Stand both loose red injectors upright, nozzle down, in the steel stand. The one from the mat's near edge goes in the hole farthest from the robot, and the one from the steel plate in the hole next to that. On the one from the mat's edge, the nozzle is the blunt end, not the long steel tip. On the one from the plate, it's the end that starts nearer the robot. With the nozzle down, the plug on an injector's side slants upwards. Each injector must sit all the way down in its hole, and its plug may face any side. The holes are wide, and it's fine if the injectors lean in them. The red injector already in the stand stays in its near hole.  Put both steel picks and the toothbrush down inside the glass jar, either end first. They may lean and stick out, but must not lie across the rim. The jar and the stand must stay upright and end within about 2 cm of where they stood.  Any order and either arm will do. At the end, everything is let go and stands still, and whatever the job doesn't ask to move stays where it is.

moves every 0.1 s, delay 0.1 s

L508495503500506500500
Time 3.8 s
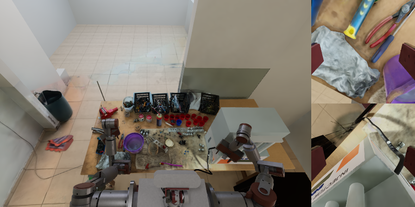C551 R627773345499600502426498567084e679756323 L413800387499600503575498567084e431778327

L518492506500513500500
L528487510500522501490
L536483512499529502490
L538485513499532503489e492489515
L538488513498534503491e488489515
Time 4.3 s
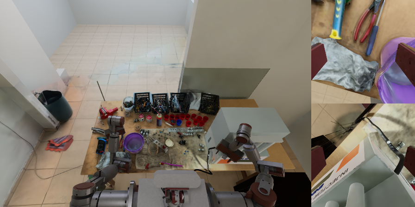C551 R627773345499600502426498567084e679756323 L425794393497600504594501534074e431774332

L537492511497536503489
L536495511498535503491
L535497512497535503489
L535499512497535503492e493482518
L535500512497534503490e492481518
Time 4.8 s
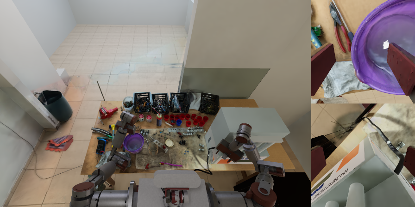C551 R627773345499600502426498567084e679756323 L444790400492600502594508466056e428767340

L534501513496535503491
L535502514496535502489
L536503514496535502492
L536504514497534502490
L536506514497534501491
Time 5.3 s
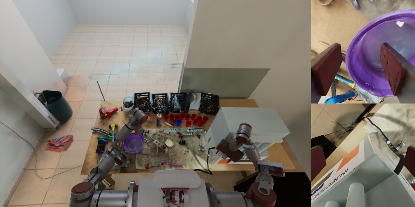C551 R627773345499600502426498567084e679756323 L461792408487599502551508414039e427756350

L537507514496535501492e508474516
L537509513496535501494e510473514
L535512512497535501500
L535514510498534500500
L534518507498534501500
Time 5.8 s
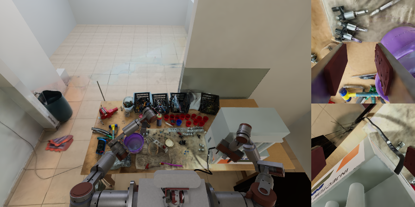C551 R627773345499600502426498567084e679756323 L479797415487599504484502401029e433743356

L532522505497535502500
L529529500497535503500
L527533497498534504500
L523537491498528504500
L520540486498523503500e520524483
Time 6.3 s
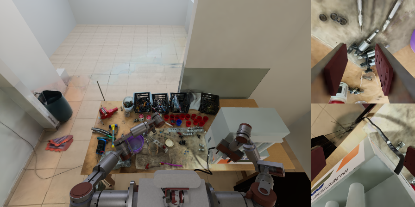C551 R627773345499600502426498567084e679756323 L492812417485598509427495432029e443741356

L515533486499512501500e516527482
L510523488
L507511493
L505503496
L504501498
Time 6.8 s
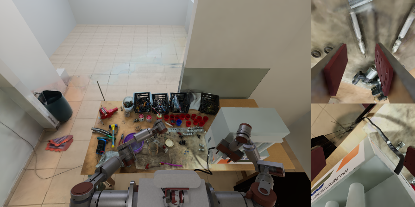C551 R627773345499600502426498567084e679756323 L496825413484598510417492444029e447749351

L504500498
L505500498
L504500498
L503500498
L502500499
hold
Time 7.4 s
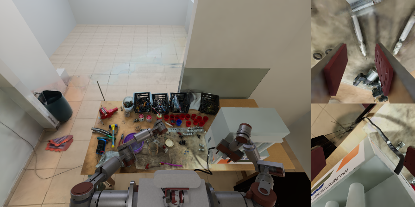C551 R627773345499600502426498567084e679756323 L497825412484598510417492444029e448749350

hold
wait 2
L504506496500500500494
L509511492500500500494
L508513492
L505512494e509511490
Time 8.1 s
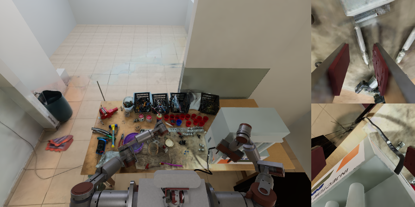C551 R627773345499600502426498567084e679756323 L500828410484598510417492444025e450750349

L503508496e507510491
L502505497
L500502499500500500476
L500500500500500500476
L500500500500500500494
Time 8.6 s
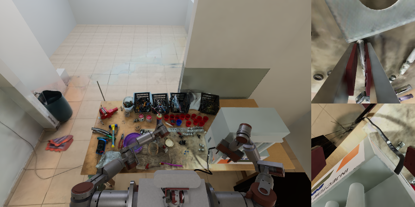C551 R627773345499600502426498567084e679756323 L501831409484598510417492444007e452753347

L500500500500500500495
L500500500500500500495
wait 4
L498491503
L496483507
L497471500496497494495
L500461491492493488495
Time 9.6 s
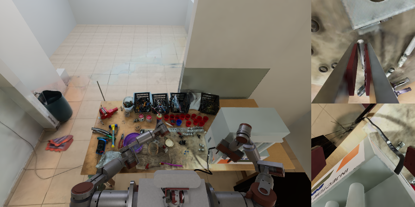C551 R627773345499600502426498567084e679756323 L501826409486599509418494444006e450752347

L501455482489490482495
L502452473486488478495
L499454468486487480495
L499455464487487481495e469515494
L499459462488488483495e471516493
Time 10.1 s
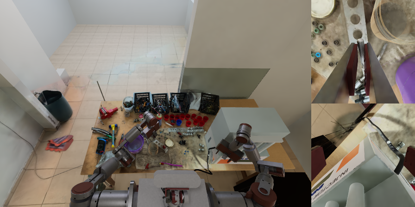C551 R627773345499600502426498567084e679756323 L502800396522597487431506427006e438757348

L497460463488488485495
L500468469488490488495
L502476475489492491495
L502494484493495494495e488507495
L501509492496498496495e483506496
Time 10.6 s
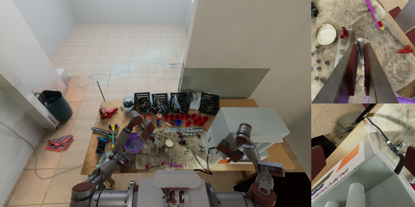C551 R627773345499600502426498567084e679756323 L501783380546585474448503414006e430765343

L499516497
L500519499
L500512499
L500503500e495499501
Le496497503
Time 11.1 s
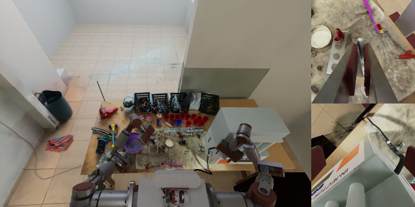C551 R627773345499600502426498567084e679756323 L502790378549583472449501414006e426768340

hold
hold
hold
L501511498
L503522497
L503531498
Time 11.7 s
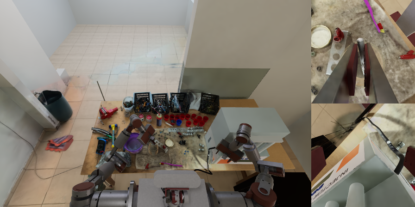C551 R627773345499600502426498567084e679756323 L502793378549583473449501414006e425769339

L503535499
L503535498e493508493
L502534498e493506494
L500526499
L500500500
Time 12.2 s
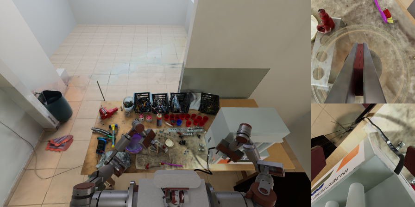C551 R627773345499600502426498567084e679756323 L504810378549583473450501414000e423773335

L500500500
L501505500
L500502499
hold
hold
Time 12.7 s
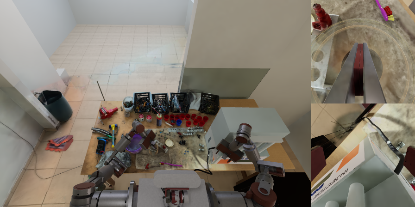C551 R627773345499600502426498567084e679756323 L504811377549583472450501414000e423774335

L499490501
L498480502
L496471503
L495463503
L494471506499495504500
L493481508497489508500
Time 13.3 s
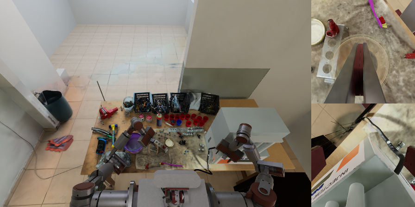C551 R627773345499600502426498567084e679756323 L501799378548583473451500413000e423770339

L490490515495482513500
L487496522493477517500e503480517
L482504532493475519500e503474521
L476511541494474520500
L475517541493474520500
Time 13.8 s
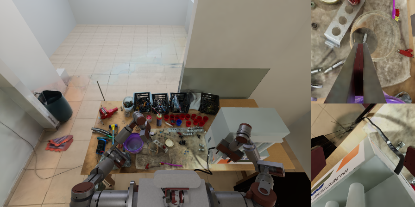C551 R627773345499600502426498567084e679756323 L493797391532592479494480402000e425760347

L475522538492474520500
L478527526491473519500
L481530515491473518500
L486535505493479515500
L491537498494484512500e513488504
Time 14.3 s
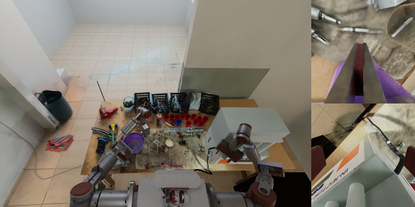C551 R627773345499600502426498567084e679756323 L481812405509596473550472418000e434747354

L496529495497491506500e505496501
L500520495
L500511497
L499503498
L500500500
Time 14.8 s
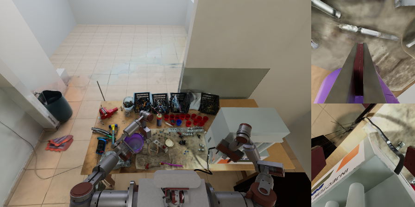C551 R627773345499600502426498567084e679756323 L480823403505595470561474425000e438746354

hold
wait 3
L499509501
L497517501
L498517499
L500515497
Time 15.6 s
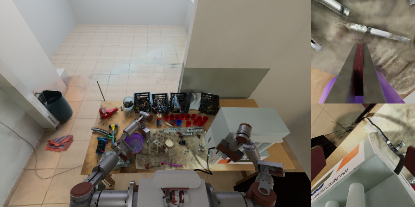C551 R627773345499600502426498567084e679756323 L478828404504595471562474426000e438746354

L503509499
L506505502
L507501504e510483507
L508500505e510481507
L506499504
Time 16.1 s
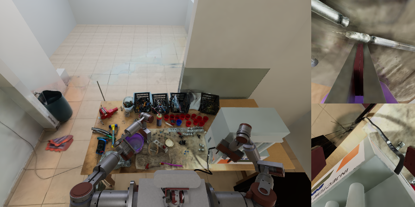C551 R627773345499600502426498567084e679756323 L480832404504595470562475426000e441742355

L506499504
L502492504
L500484505
L501484504
L500485505
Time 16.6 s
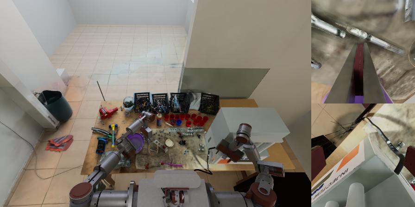C551 R627773345499600502426498567084e679756323 L483828406504595471561474425000e444737357

L501491504e503488504
L501498501
hold
hold
hold
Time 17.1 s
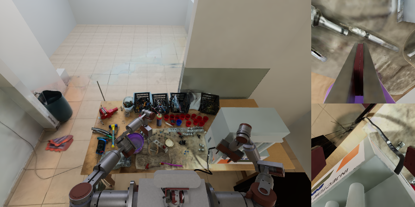C551 R627773345499600502426498567084e679756323 L483825407505595470561474425000e444735358

L501500501500496502514
L502500501501491504508
L504500502502487505500e493509498
L504501502503486505500
L504501502503485506512
L504501501502485506512e502500499
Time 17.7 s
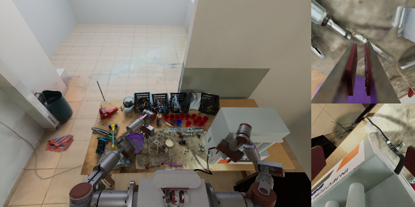C551 R627773345499600502426498567084e679756323 L485824408503597475578482440012e444736357

L505500501502486506511
L504501502502486506508
L504501502502485506510
L505500502503485506507
L504500502502488505506
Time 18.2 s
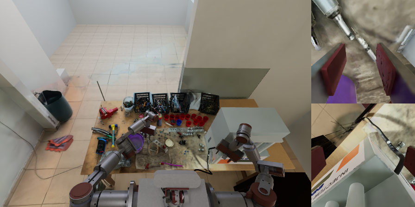C551 R627773345499600502426498567084e679756323 L486825409498598478594495466033e446736357

L503500502501490504505
L502500500501495502500
L502499500
hold
hold
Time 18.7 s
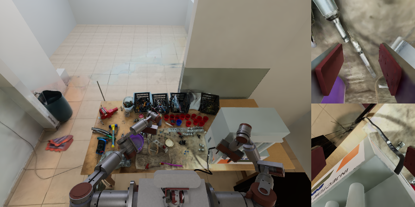C551 R627773345499600502426498567084e679756323 L488825409496598481597499476038e449735357

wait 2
L500501499
hold
L500502498
L500502498
L499502498
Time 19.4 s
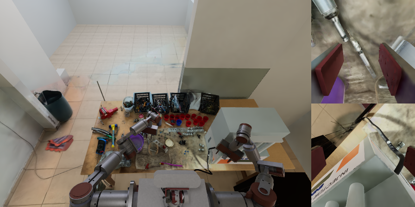C551 R627773345499600502426498567084e679756323 L488825409496598480597499476038e448736356

L500502498
L500502498
L500502498
L500502498
L500502498
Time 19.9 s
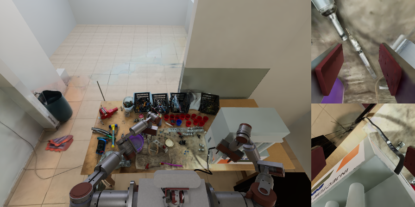C551 R627773345499600502426498567084e679756323 L488826408496598480597499476038e447738356

L500502499
L500502499
L500502498
L500502498
L500502498
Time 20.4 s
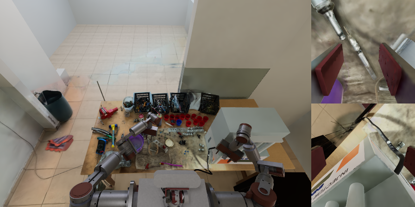C551 R627773345499600502426498567084e679756323 L488827407496598480597499476038e447739356

L499502498
L500502498
L500502499
L500502499
L500502498
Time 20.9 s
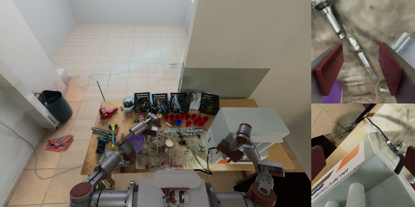C551 R627773345499600502426498567084e679756323 L488828407496598480597499476038e446740355

L500502498
L500502499
L500502499
L500502499
L499503499
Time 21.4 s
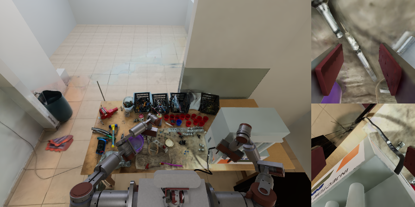C551 R627773345499600502426498567084e679756323 L488829406496598480597500476038e446741355

L499503499
L500503499
L500502499
L500502499
L500502499
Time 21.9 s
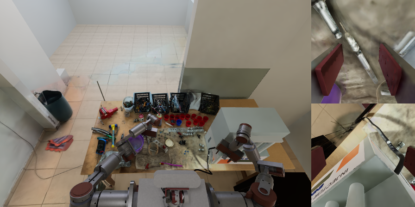C551 R627773345499600502426498567084e679756323 L488830406496598480597500476038e445742355

L500502499
L500503498
L500502499
L500502499
L500502499
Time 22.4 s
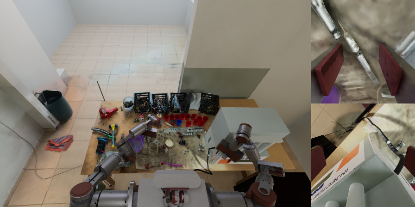C551 R627773345499600502426498567084e679756323 L488831405495598480597500476038e445743354

L500503499
L500502500
L500502500
L500502499
L500500500
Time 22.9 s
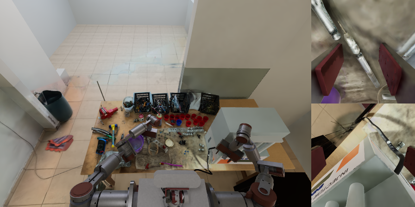C551 R627773345499600502426498567084e679756323 L487832405495598480597500476038e445743354

hold
L500499500
L500499499
hold
hold
hold
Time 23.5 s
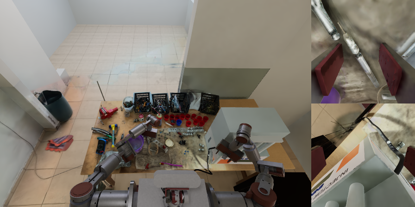C551 R627773345499600502426498567084e679756323 L488832405496598481597500476039e445743354

L500500500500500500462
L500500500500500500462
L500500500500500500481
L500500500500500500494
L500500500500500500494
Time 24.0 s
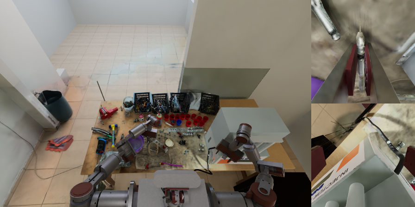C551 R627773345499600502426498567084e679756323 L488832405496598481597500476007e445743354

L500500500500500501494
L501490503
L502480507
L503464511508503501494
L504451513516506502494
